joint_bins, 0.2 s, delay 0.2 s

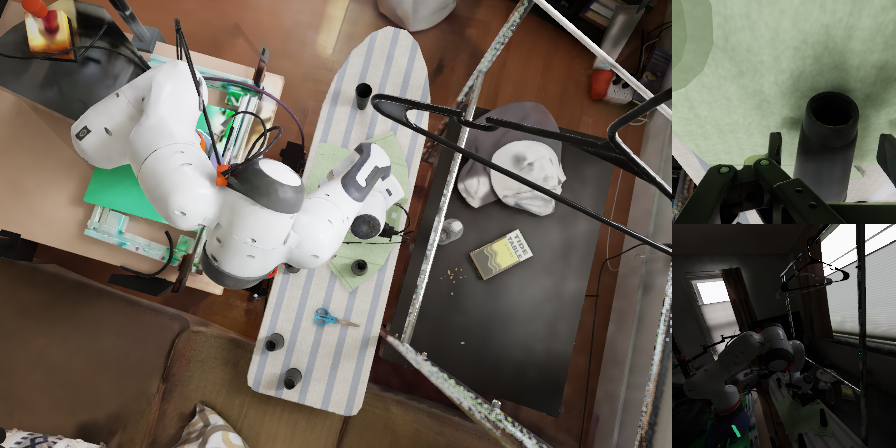R joints -36 61 36 -130 17 173 -124, 433 152 153, -6 56 -82, -100 -5 4, 66. Camera 435 -202 1425, -5 15 -99, 95 30 0

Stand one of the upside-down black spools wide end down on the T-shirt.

128 128 128 128 127 128 129 197
